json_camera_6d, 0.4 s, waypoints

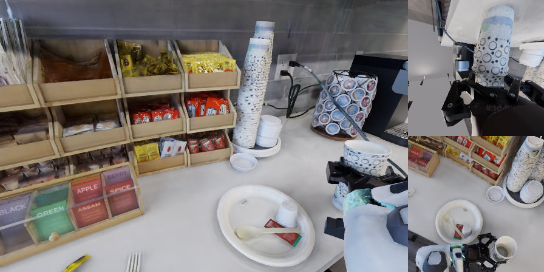R 390 69 482, 53 -35 77, -85 -19 49, 88. Camera 416, 2 -88 -48
{"arm": {"position": [0.390, 0.069, 0.482], "rotation": [0.030, 0.918, 0.396, -0.849, -0.185, 0.494], "gripper": 0.088}}

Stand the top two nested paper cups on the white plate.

{"arm": {"position": [0.391, 0.062, 0.494], "rotation": [0.044, 0.922, 0.386, -0.864, -0.159, 0.478], "gripper": 0.082}}
